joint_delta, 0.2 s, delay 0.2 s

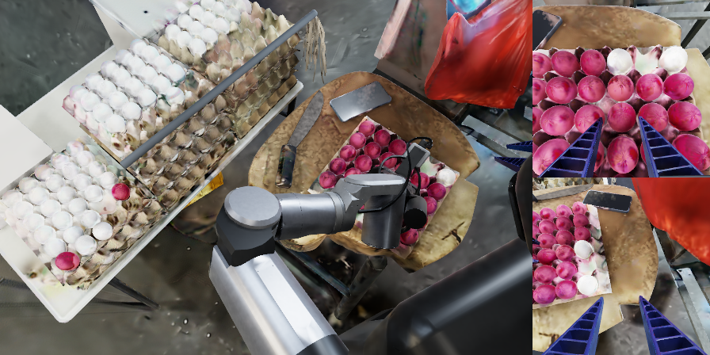R joints 90 -79 -41 -136 -35 0 -55, 228 -402 260, 68 18 -71, 26 -97 0, 46. L joints -79 23 -92 -105 26 46 28, 295 -183 182, 29 -63 -72, -91 -42 1, 48. Camera 128 256 984, 36 -18 -91, -44 -90 0

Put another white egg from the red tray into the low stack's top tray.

R500500500500500500500499 L445436518623571419554497
